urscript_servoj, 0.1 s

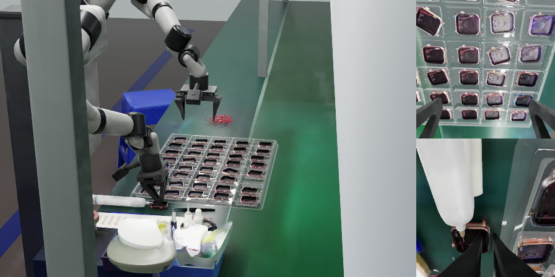R joints -26 67 -75 -134 -84 -16 -63, 242 -108 17, 20 -1 -98, 0 100 -1, 11. L joints -54 74 -75 -141 -6 57 -58, 300 187 155, -1 1 -100, -100 -1 1, 89. Camera 633 -1735 830, -15 92 -36, 99 16 0
servoj([-0.4475, 1.1683, -1.3158, -2.3369, -1.4744, -0.2730, -1.1044]) # right
rq_move(224) # right
servoj([-0.9500, 1.2901, -1.3117, -2.4647, -0.1120, 1.0035, -1.0072]) # left
rq_move(2) # left

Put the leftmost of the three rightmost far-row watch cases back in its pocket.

servoj([-0.4466, 1.1691, -1.3157, -2.3340, -1.4776, -0.2751, -1.0992]) # right
rq_move(225) # right
